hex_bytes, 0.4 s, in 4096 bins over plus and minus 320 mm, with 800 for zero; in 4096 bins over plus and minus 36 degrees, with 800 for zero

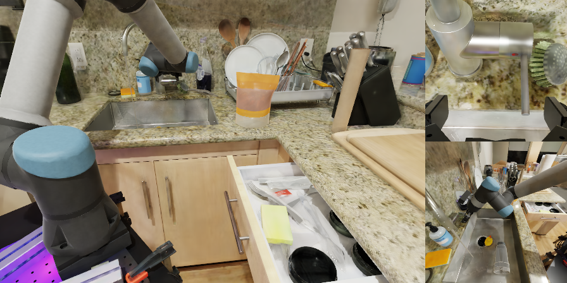R -227 266 1165, -8 77 64, 99 0 12, 85. Camera 358, 0 47 88, 100 0 0

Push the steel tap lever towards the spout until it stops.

8027FF771800800800000
